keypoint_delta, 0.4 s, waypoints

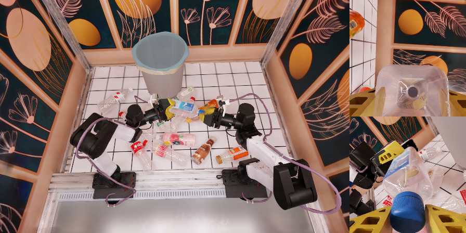R 103 741 426, -93 10 35, 35 54 76, 29. L -24 753 474, 93 -5 37, -8 -100 5, 51. Camera 952, -2 87 49, 100 3 0

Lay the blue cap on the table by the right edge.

R502495499512532521490465482 L500500500503540497497460502
